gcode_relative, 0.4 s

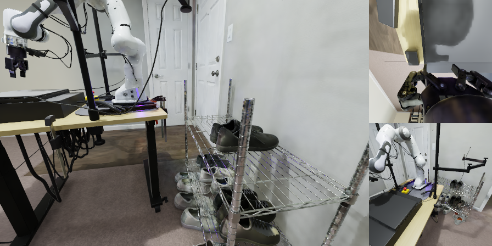R -644 138 206, -27 2 -96, -1 -100 -1, 80. Camera -47 -1039 217, 34 88 -33, 93 -36 -1

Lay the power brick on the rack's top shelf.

G91 G1 X-0.3 Y0.1 Z-0.8 A0.0 B0.0 C0.0 S87.4
